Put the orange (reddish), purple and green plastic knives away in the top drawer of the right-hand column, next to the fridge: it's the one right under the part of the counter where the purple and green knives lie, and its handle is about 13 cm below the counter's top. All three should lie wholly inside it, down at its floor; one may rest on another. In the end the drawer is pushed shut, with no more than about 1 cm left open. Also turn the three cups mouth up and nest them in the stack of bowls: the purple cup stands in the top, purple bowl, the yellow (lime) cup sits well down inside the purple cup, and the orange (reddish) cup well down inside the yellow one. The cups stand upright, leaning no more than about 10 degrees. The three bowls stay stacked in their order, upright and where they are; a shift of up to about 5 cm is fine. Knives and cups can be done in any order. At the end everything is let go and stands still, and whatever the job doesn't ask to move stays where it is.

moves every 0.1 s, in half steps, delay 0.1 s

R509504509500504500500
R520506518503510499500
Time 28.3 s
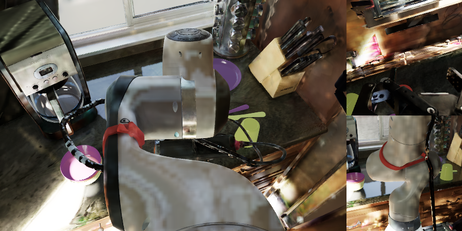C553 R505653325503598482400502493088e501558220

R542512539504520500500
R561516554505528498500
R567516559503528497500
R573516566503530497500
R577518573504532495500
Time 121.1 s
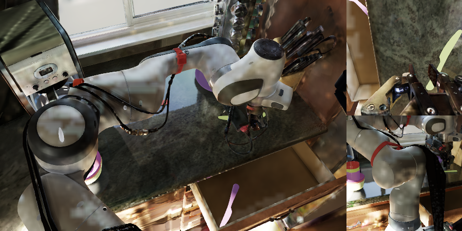C553 R559685382511599510467494594030e448608315

R507510571488524497500
R506512558490520498500
R503514550490518498500
R501514542491516500500
R497516536491514500500
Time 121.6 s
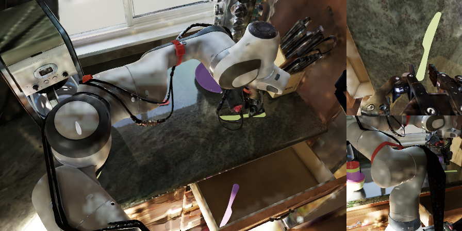C553 R562684393515599507479496598030e453612320

R495518531491512500500
R494518528491510500500
R494520528491510500500
R492520527491510500500
R493522521490508502500
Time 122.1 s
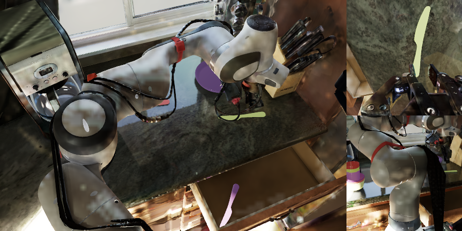C553 R563683397516599506485496599030e455613322

R492522514490506502500
R491524509490504502500
R490524508490504502500
R488524508492504503500
R488524508493504501500
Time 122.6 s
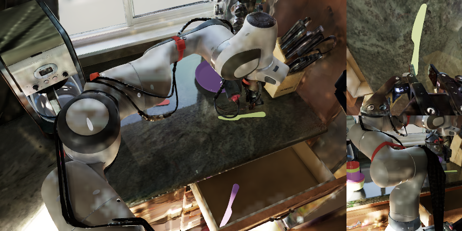C553 R563683399516599505486497599030e456614323

R490520507493502501500
R496514505
R499506502
hold
hold
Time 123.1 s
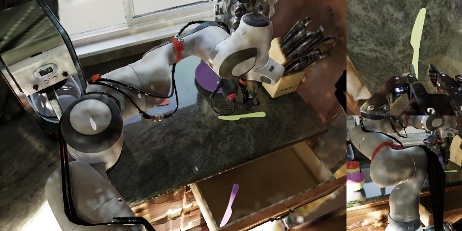C553 R562686400516599501487501599030e457616324

R498494499
R496494498
R496494500
R496494500
R496494500
R496496500
R496496500
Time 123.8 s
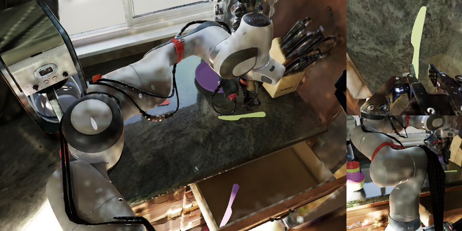C553 R562686400516599501488501599030e457617324

R496498500
R496498500
R496500500
R496500498
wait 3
R499502497
R499502497
R500518496500500500518
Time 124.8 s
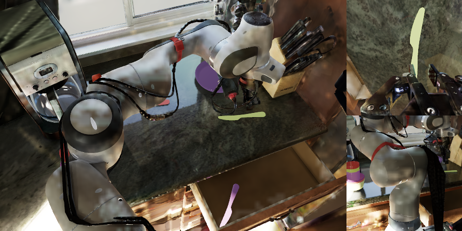C553 R562685400515599502488500599030e457616324

R500532496500500500518
R499550497500500500515
R502556501501500498505
R506554505
R512548508505500494500
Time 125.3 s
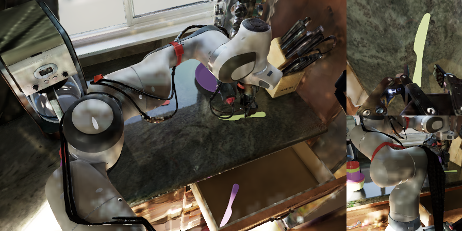C553 R560691398513599499488502599048e457617324

R516540509505502494500
R518534508505502494500
R520530509505502494500
R522530510506502492500
R522528510506502492500
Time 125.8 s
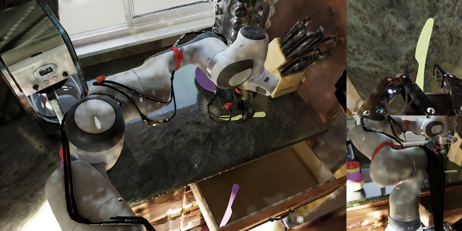C553 R559696398512599500488502599048e457618324

R523528508504500491500
R523528508504500491500
R524524509504500491500
R524518509504500491500e500522504
R524514509504500491500e500520504
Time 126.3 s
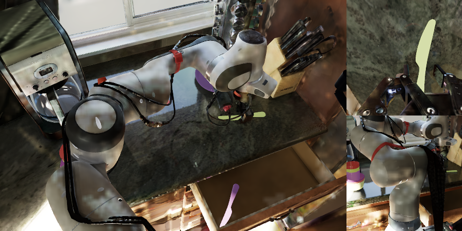C553 R558699398512599500488502599048e457619324

R523512508505502494500
R523510508505502494500
R521510507505502494500
R519510507503502495500
R515508505
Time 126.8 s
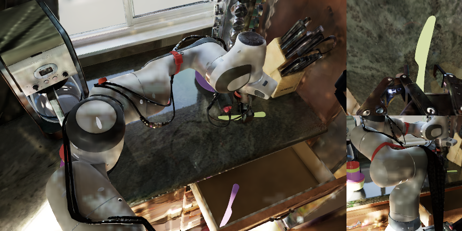C553 R560700399514599501488500599048e457619324

R512506503
R507504503
R503502503
hold
hold
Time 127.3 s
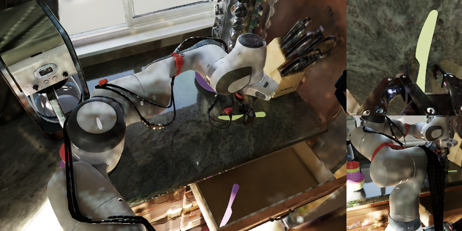C553 R561700399515599502489500599048e457621324

R501500503500498500460
R501500503500498500460
R500502500500500500460
R499504497498500499466
R497504497497500501476
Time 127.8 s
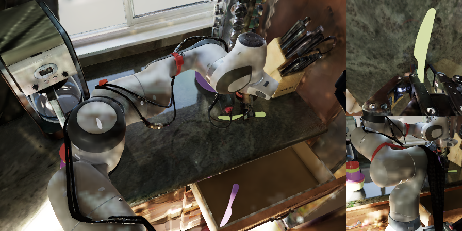C553 R562700400516599502489499599020e457621324

R497504497497500501485
R497492497497500501485
R497478497497500501485
R497456497
R495434496
R494440493
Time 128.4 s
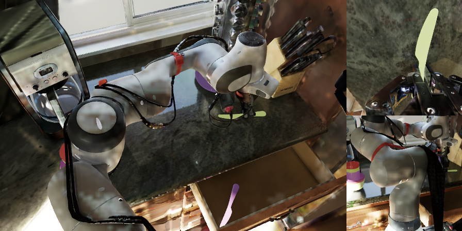C553 R562698400517599503488499599015e457621324

R493454492
R489472491
R487482490
R485482489
R487482490
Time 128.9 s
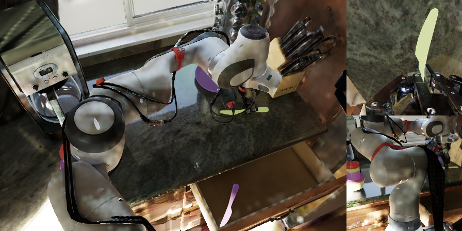C553 R563694400517598503488499599015e457620324

R486482492
R486484496
R487490499
R492494498
R496498498
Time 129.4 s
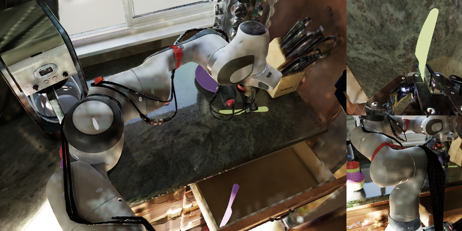C553 R562692399516599501488501599015e457618324

R499502497
R500506496
R502506496
R502506496
R501506498
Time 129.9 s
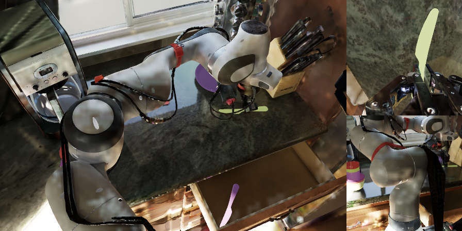C553 R561691399515599501489501599015e457617324

R500504500
hold
hold
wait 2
R500500487502496501490
R498500471504494502490
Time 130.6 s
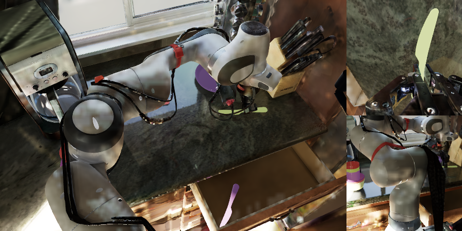C553 R561692399515599501489501599015e457617323

R495500443505488504490
R491498423506482505490
R488496415508478506490
R485492412510478507490
R484490409512476508490
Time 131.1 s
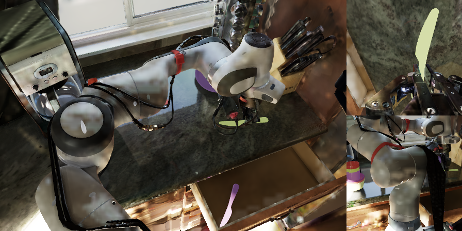C553 R560693387513599500482502598015e452615320

R484488409514476508490
R489486433513482506490
R491486434513482506490
R491486434513480506490
R493484424515478507490
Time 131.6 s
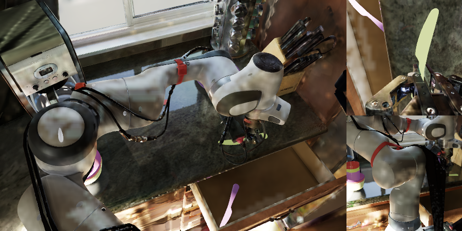C553 R557694370507600503472500596015e446610315

R495484443515482505490
R494482440515482505490
R493482438515482505490
R493482429515480505490
R496480446514482502490
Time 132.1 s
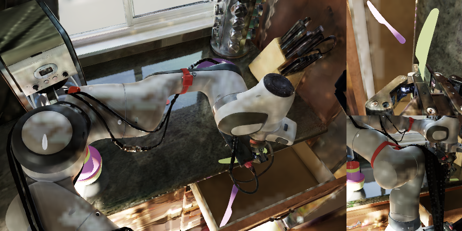C553 R555695354502600505462496592015e443605310

R495482443516482503490
R496482441516480503490
R496484432517478506490
R498482455516484503490
R500498462520478505490
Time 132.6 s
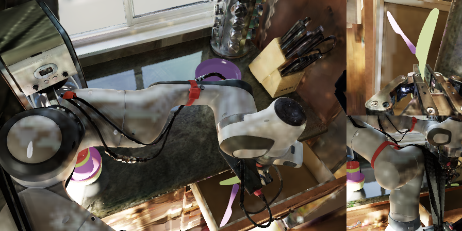C553 R553696339498600507453493588015e441601307

R502512468524472505490
R508538488528464502490
R516560508530462501490
R526556521528470497490
R537560535527470495490
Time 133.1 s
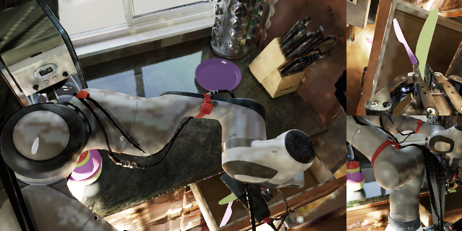C553 R550704332490598516438482576015e444598307

R543562542528468493490
R545556547526470492490
R547562550527468490490
R550566554526464488490
R548554548522470486490e553536548
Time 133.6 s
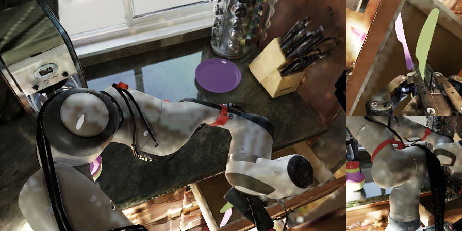C553 R550718335485596525425473560015e454599315

R550558545521466483490
R552564544520462481490
R553550533514470480490
R556554528512470479490
R556552526510470478490
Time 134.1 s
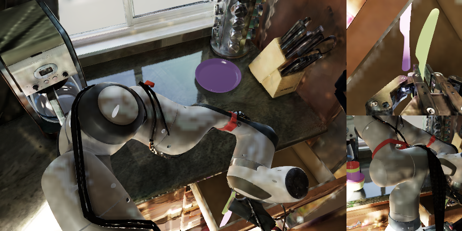C553 R551729341482593532414470540015e461604321

R555552525510470478490
R553542518508476482490
R555538514502482481490
R554532512499488482490
R551530513497490483490
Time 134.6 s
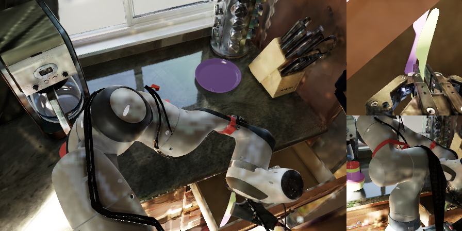C553 R552737344482593532407473526015e463610325

R550528510497492483490
R551526508497494483490
R552518506499496484490
R551518504492500483490
R552520502484504482490
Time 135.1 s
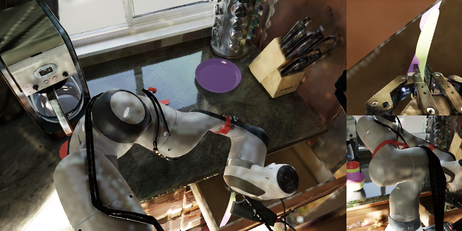C553 R552741345483595528405477522015e462614325

R548520500480506482490
R545516498483506484490
R543510498489504486490
R542506495492502488490
R542506495493502490490
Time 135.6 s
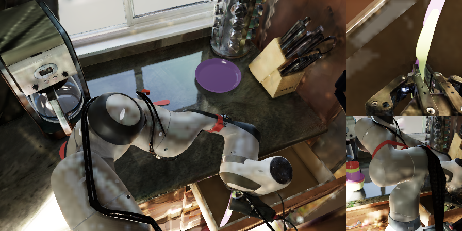C553 R553743346487597522405482525015e460617325

R542506495493502490490
R538506493495500491490
R528504495496500494490
R517502497
R507502499
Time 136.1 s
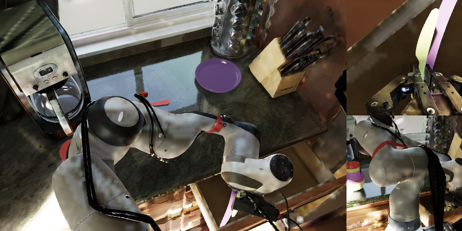C553 R558744345492598519404487526015e459620326

hold
R497498503
R496496505
R494496504
R494496504
R494496504
R493496506
R493496506
R494496504
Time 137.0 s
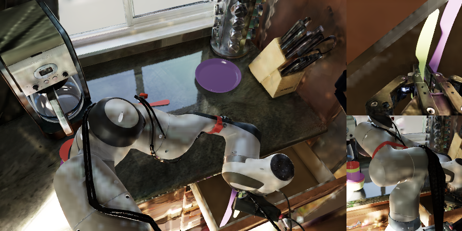C553 R559744345493598518404488526015e460622326

R494496504
R497496503
hold
hold
R500500496
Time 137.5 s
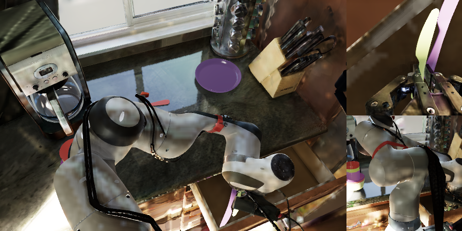C553 R558744346492598520405487527015e460621326

R500500496
R500500496
R500500496500498500515
R500500496500498500515
R500500496500498500515
R499500497500498500507
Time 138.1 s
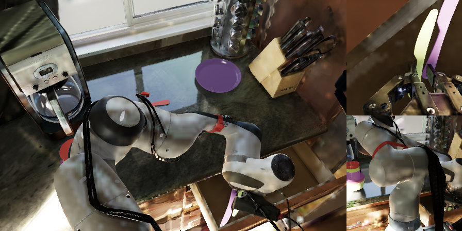C553 R559744345492598520405487527027e460621326

R504472486504494500500
R506442477509490500500
R503398464508502502500
R495364458503514503500
R477344459497528505500
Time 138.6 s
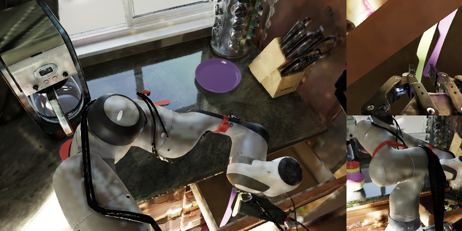C553 R561737341492597521404487525030e460617325

R461338465494538508500
R447340471492544507500
R442344478489548506500
R438364491489538504500
R438382507490526502500
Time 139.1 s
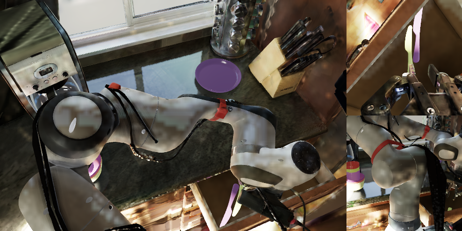C553 R557708333492598518412485545030e450601314

R437416528494502499500
R440442545497484497500
R440462558500468496500
R441472567501458494500
R442474574503450495500
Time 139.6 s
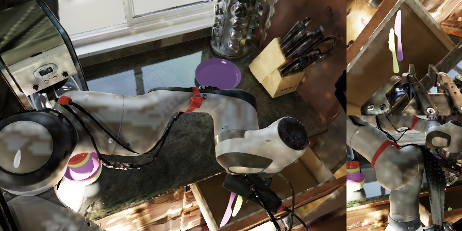C553 R545697337490598515411485542030e439596301

R444472580503446493500
R443472582505444494500
R442474583505444494500
R440476583504442495500
R437478584503442495500
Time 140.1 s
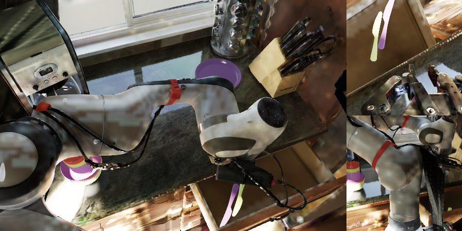C553 R534695348488598514402486511030e435596296

R436480583503442495500
R435480585504442495500
R433480584504442495500
R433480584504442495500
R431480583504442495500
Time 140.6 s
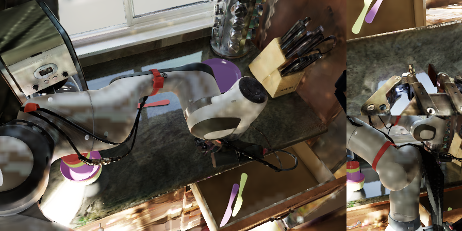C553 R524693360485598512404488475030e434596294

R429482582504442495500
R429482582504442495500
R428482581502442496500
R428482581502442496500
R428482581502442496500
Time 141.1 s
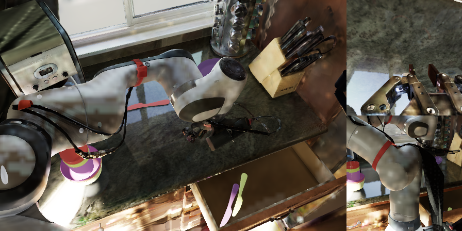C553 R513692372483598509418491443030e434595294

R428482581503444497500
R429482582503444497500
R430484580503442497500
R430484580502442496500
R428486579502442496500
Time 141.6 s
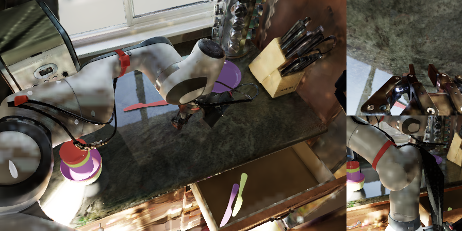C553 R502690384483598506443495418030e435595295

R428486579501442498500
R427486579501442498500
R425486578501442498500
R425486578501442498500
R424488575501444498500
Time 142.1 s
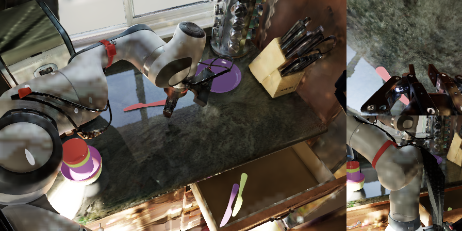C553 R492688396483599502474498403030e437596298

R439492556501458498500
R444494549499464497500
R448496542498466499500
R447496539498468499500
R450498537496472498500
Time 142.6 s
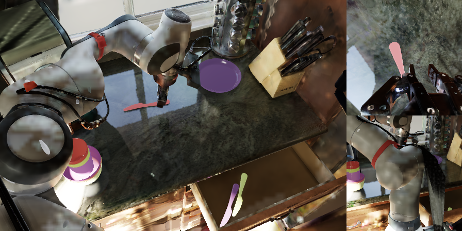C553 R484686405484599501499501400030e439597301

R455500530496476498500
R458502525496480498500
R461504522496482498500
R460504519496482498500
R461506517496482498500
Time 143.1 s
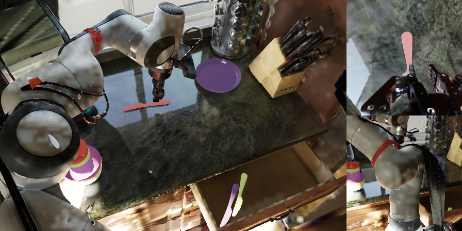C553 R480685410484599500512502401030e440598303

R461506517495484497500
R466508513495486497500
R469508510495490497500
R473510505495494497500
R474512504495496497500
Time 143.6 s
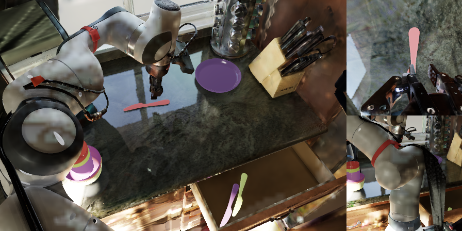C553 R478684412484599499518502402030e441598304

R475512502495496497500
R473512501495496497500
R478510501495498497500
R486508502
R497506503
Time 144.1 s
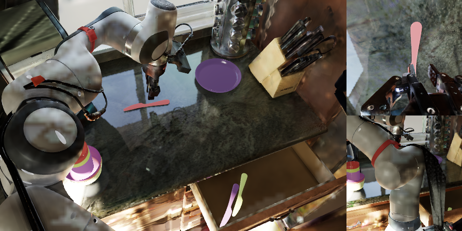C553 R475685412484599497521501402030e441598305

R504504502
R506504501
R504502500
hold
hold
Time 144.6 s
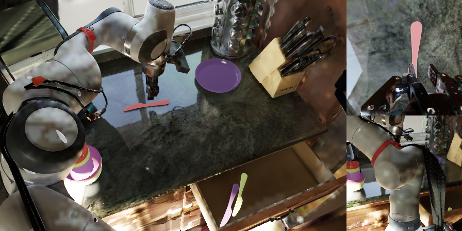C553 R475686412485599496520499402030e441599305

hold
hold
hold
R500514500502500501518
R500528500502500501518
R499546502502500501515
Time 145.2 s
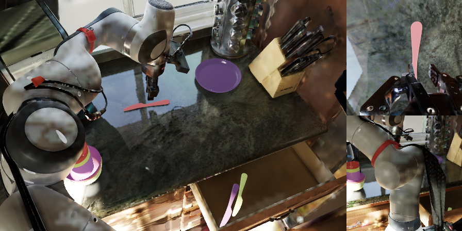C553 R475686413485599496520499402038e441600306

R498556504502500501505
R499558506
R501552512
R500542513507500503500
R500534515507500503500
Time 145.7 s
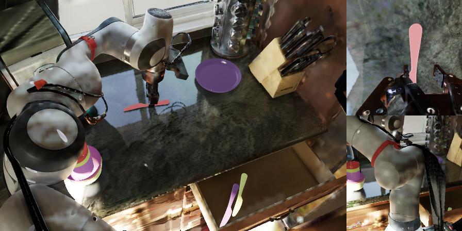C553 R475694411487599494519496402048e440603307

R498528514507500503500
R498526514507500503500
R498522514509500504500
R498522514509498504500
R500522513507498503500
